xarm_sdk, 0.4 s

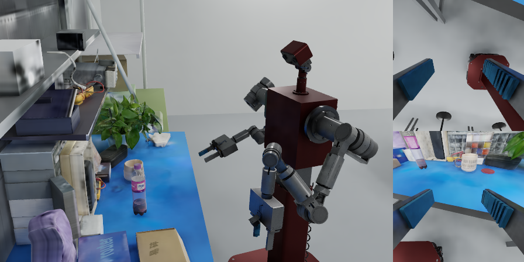R 265 -389 99, 93 -1 -38, -1 -100 -1, 74. L 356 388 121, 3 0 -100, 2 -100 0, 74. Base. Camera 990 1429 954, -33 -88 -34, -94 35 0
right.set_servo_cartesian([264.9, -389.0, 99.0, -179.0, -67.8, -1.5])
right.set_gripper_position(850)
left.set_servo_cartesian([355.8, 388.0, 120.8, 179.9, -1.7, 1.3])
left.set_gripper_position(850)
base.move(0.0, 0.0, 0.0)

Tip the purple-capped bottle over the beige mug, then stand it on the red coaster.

right.set_servo_cartesian([264.9, -389.0, 99.0, -179.0, -67.9, -1.5])
base.move(18.2, 6.3, 1.4)
